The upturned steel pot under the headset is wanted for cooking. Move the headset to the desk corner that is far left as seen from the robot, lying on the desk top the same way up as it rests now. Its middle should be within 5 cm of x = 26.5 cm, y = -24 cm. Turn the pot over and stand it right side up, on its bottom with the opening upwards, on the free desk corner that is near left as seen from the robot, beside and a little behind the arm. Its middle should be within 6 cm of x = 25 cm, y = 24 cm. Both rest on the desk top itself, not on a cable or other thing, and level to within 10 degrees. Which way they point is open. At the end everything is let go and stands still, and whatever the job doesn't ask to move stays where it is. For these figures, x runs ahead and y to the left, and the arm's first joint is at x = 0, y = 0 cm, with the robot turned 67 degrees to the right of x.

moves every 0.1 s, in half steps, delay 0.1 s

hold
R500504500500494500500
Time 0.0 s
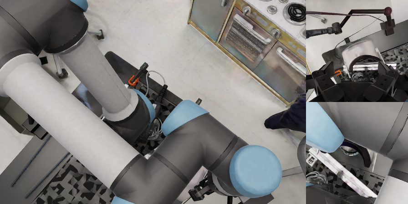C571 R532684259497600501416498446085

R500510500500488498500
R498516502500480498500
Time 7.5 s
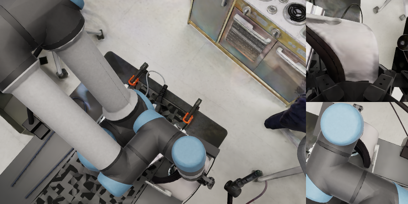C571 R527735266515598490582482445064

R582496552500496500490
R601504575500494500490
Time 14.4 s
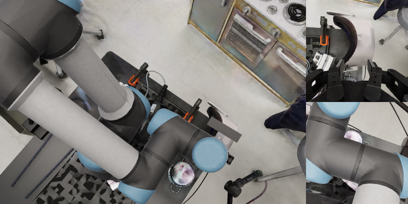C571 R540727287521594525583496444046

R434444445520500495500
R460464464512502497500
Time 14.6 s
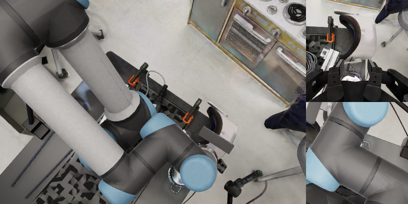C571 R533720281523591533583500444046

R485484483
hold
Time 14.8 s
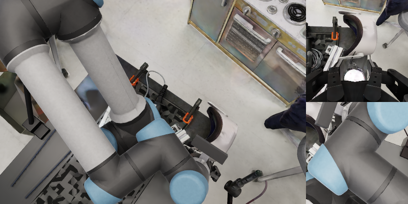C571 R530718279524591535582500443046

hold
hold
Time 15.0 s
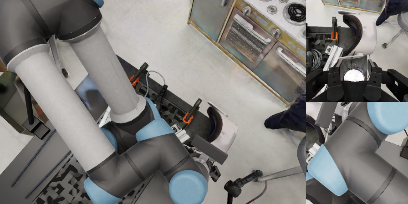C571 R531718279524591535582500443046

hold
R500506494
R497524476506498502500
R494550452512494503500
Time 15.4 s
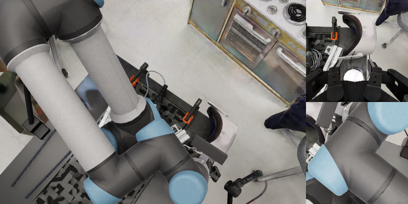C571 R531720277524590535582500443046

R485574429518492503500
R474592419522492499500
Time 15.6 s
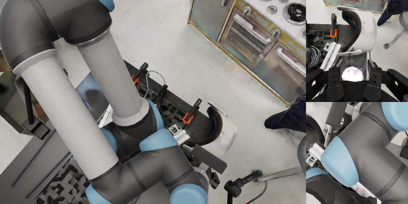C571 R530724273523589539583503445046

R462604418526494495500
R451610428531494487500
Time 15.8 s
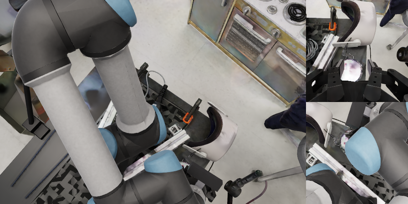C571 R528732265522586546585507447046

R444606443531494481500
R442598459531496477500
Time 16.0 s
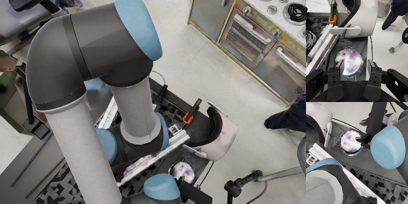C571 R523742259525580555586508450046

R447584476527498475500
R456568488523502475500
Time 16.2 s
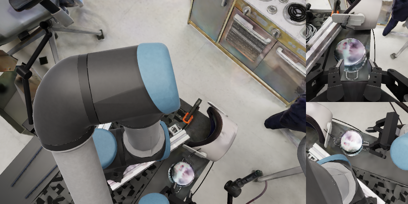C571 R518751255530572562587506451046

R468548499517502479500
R482530503511502486500
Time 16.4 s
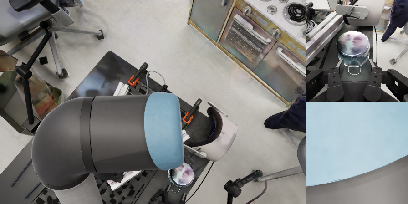C571 R514757254536565567587502451046

R492512504504500494500
R498504502
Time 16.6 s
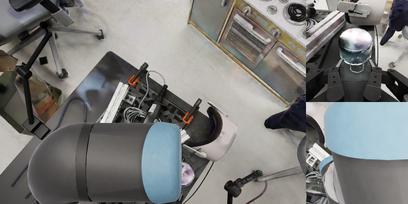C571 R513759254539562568587501450046

hold
hold
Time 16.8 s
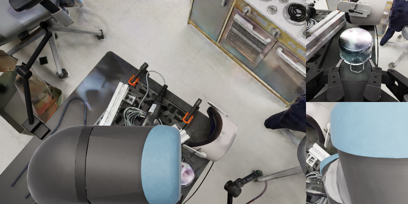C571 R513760254539562569587500450046

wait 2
R504514506496496502500
R513538513490490506500
R517546517488486505500
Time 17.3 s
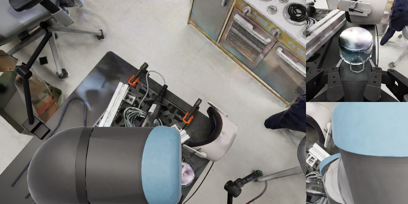C571 R513762255537564568588500452046

R511530513492492504500
R504508504
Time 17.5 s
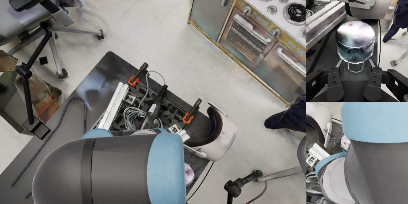C571 R515766256533567567590500456046

hold
hold
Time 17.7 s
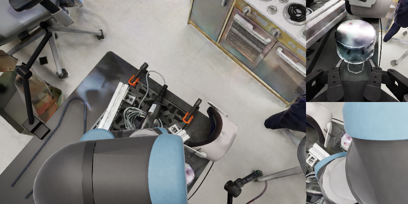C571 R515766256533567567590500456046

hold
hold
R500500500500500500460
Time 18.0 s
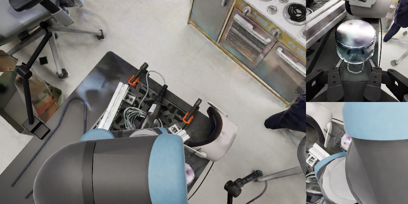C571 R515766256533567567590500456046

R500500500500500500460
R500500500500500500460
